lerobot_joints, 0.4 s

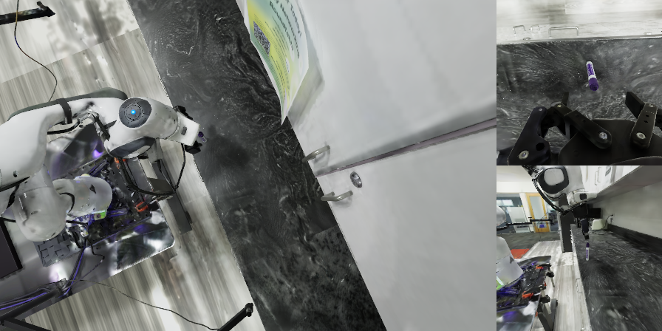R joints -1 -15 1 -151 -2 149 7, 471 -5 156, 22 -3 -97, 10 99 -1, 87. Camera 532 -269 1125, 5 9 -99, 89 -45 0
{"j1.pos": -1.2, "j2.pos": -15.0, "j3.pos": 1.3, "j4.pos": -150.7, "j5.pos": -2.3, "j6.pos": 148.6, "j7.pos": 6.6, "grip.pos": 100}

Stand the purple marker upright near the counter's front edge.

{"j1.pos": -1.0, "j2.pos": -15.5, "j3.pos": 1.2, "j4.pos": -150.2, "j5.pos": -1.8, "j6.pos": 147.7, "j7.pos": 6.0, "grip.pos": 100}
